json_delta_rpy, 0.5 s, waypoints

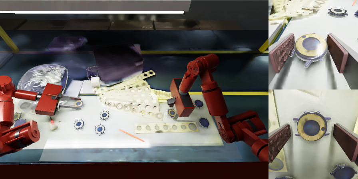R 449 -213 24, 1 0 -100, 100 6 1, 66. L 504 303 26, 7 -91 -42, -100 -7 -1, 48. Base. Head 0 50. Camera 112 0 617, 64 -1 -77, -1 -100 0

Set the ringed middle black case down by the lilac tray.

{"right": {"position": {"x": -0.3, "y": 1.6, "z": -4.7}, "rotation": {"roll": 0.2, "pitch": 0.0, "yaw": 0.2}}, "left": {"position": {"x": 0.1, "y": 0.0, "z": -6.0}, "rotation": {"roll": 0.1, "pitch": 0.0, "yaw": -0.1}, "grip": 0.44}, "base": {"forward": -0.1, "left": 0.1, "turn_left": 0.0}, "head": {"pan": 0.0, "tilt": -0.1}}
